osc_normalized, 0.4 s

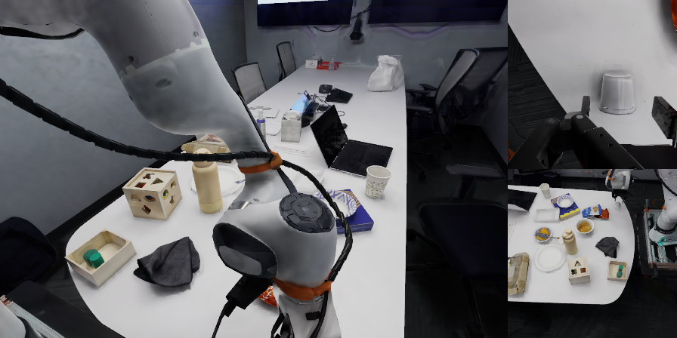R 271 -367 92, 1 0 -100, 98 -22 1, 62. Camera 27 -412 649, 76 37 -53, 41 -91 -4

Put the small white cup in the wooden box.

[-0.002, -0.002, 0.001, 0.000, 0.000, 0.000, -0.43]
